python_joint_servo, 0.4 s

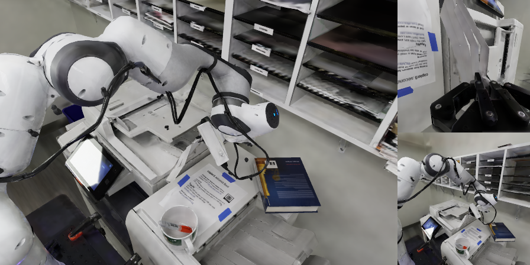R joints 2 37 -22 -100 60 103 -46, 619 -2 186, 0 73 -68, 7 68 73, 8. Camera 46 -489 864, 57 49 -65, 65 -76 0
arm.servo_j([0.037, 0.638, -0.379, -1.738, 1.040, 1.806, -0.802])
arm.gripper.move(0.008)

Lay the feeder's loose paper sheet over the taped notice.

arm.servo_j([-0.081, 0.840, -0.331, -1.563, 1.112, 1.751, -0.914])
arm.gripper.move(0.000)
